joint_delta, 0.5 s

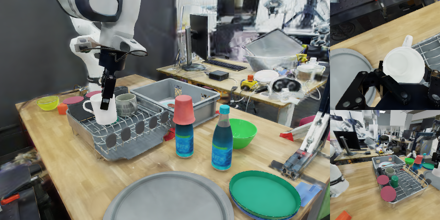R joints 12 4 -4 -129 10 114 22, 433 99 259, -33 11 -94, 34 94 -1, 73. Camera 236 -520 515, 51 75 -42, 81 -58 -6

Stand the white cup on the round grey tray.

R457460460458455489382459
